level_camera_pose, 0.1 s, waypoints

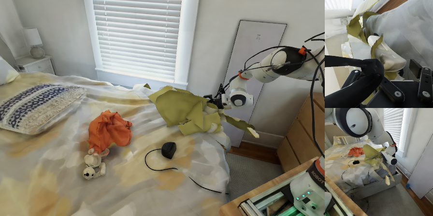R 294 668 1038, -85 38 36, 30 92 -25, 75. Camera 712, 2 56 83, 100 -4 0
R574667509415538536530592475075

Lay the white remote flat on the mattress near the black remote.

R571667510414534537528593477076
